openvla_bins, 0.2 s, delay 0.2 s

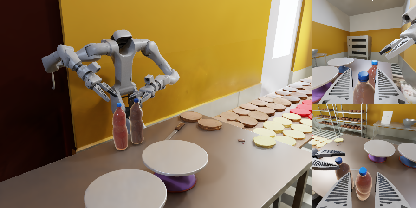R -251 -38 1558, 74 67 -10, -40 31 -87, 69. L -117 -25 1622, -44 37 -82, -90 -15 41, 68. Camera 812, 0 -94 -34

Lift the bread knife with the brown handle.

128 128 128 128 128 128 149 128 127 128 128 128 128 148
